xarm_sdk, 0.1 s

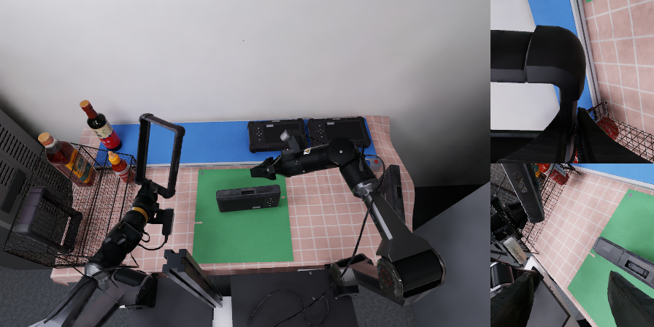R 233 -67 303, 16 80 -57, 49 -57 -66, 55. L 249 254 186, 82 -3 -56, -54 28 -80, 5. Camera -140 -20 965, 51 -1 -86, -5 -100 -2
right.set_servo_cartesian([233.1, -66.7, 303.2, -131.0, -28.8, 11.3])
right.set_gripper_position(464)
left.set_servo_cartesian([249.4, 254.1, 186.4, -125.3, 12.2, -100.5])
left.set_gripper_position(45)

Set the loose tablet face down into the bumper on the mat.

right.set_servo_cartesian([230.9, -66.9, 273.8, -139.7, -30.4, 23.5])
right.set_gripper_position(473)
left.set_servo_cartesian([250.4, 264.7, 187.1, -126.3, 14.5, -99.2])
left.set_gripper_position(0)
